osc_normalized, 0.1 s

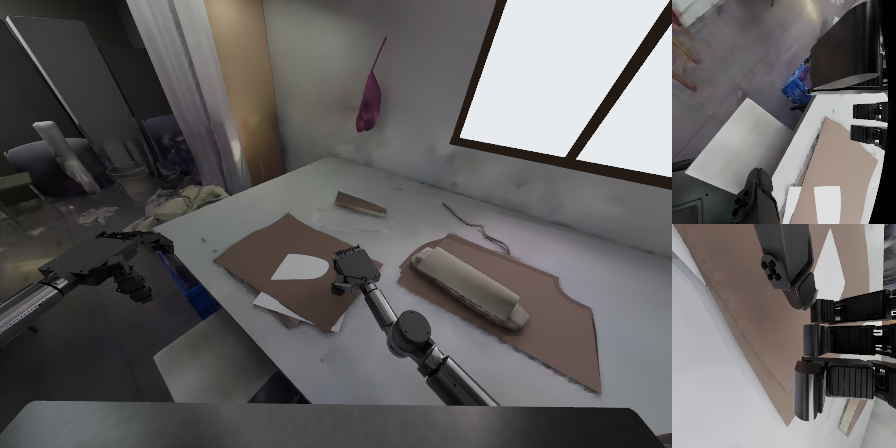R 525 -17 72, 23 28 -93, -97 11 -21, 0, tips -61 -83 120, -60 -94 118, -31 -90 87, -6 -90 64. L 403 474 218, 2 -17 -99, 91 41 -5, 123, tips -61 49 146, -93 188 127, -70 213 122, -11 105 33. Base. Camera 52 -1 664, 79 0 -61, 1 -100 1

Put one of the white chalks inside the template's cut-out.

[0.034, 0.031, -0.069, -0.011, 0.019, 0.006, 1.00, 0.000, 0.000, 0.000, 0.000, 0.000, 0.000, 0.000, 0.000, 0.000, 0.000, 0.000, 0.000, 0.000, 0.000, 0.000, 0.000, 0.000, 0.000, -0.92, 0.000, 0.000, 0.000, 0.000, 0.000, 0.000, 0.000, 0.000, 0.000, 0.000, 0.000, 0.000, 0.000, 0.000, 0.000]
